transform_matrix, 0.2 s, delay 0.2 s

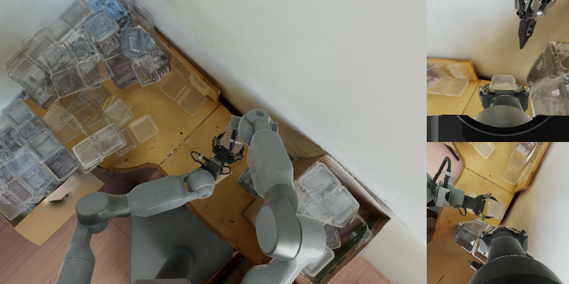R 549 -323 236, 8 -8 -99, 95 -29 10, 0. L 556 -267 107, 66 -47 -59, -59 -81 -1, 89. Camera 346 -172 1479, 14 -1 -99, -2 -100 0
right matrix: 0.296 0.952 0.082 0.549 0.954 -0.290 -0.082 -0.323 -0.054 0.102 -0.993 0.236; gripper: 0.000
left matrix: 0.475 -0.587 0.656 0.556 -0.355 -0.810 -0.467 -0.267 0.806 -0.011 -0.592 0.107; gripper: 0.089

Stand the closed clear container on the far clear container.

right matrix: 0.296 0.951 0.083 0.549 0.954 -0.290 -0.081 -0.323 -0.053 0.103 -0.993 0.236
left matrix: 0.472 -0.588 0.657 0.555 -0.357 -0.809 -0.467 -0.264 0.806 -0.014 -0.592 0.143
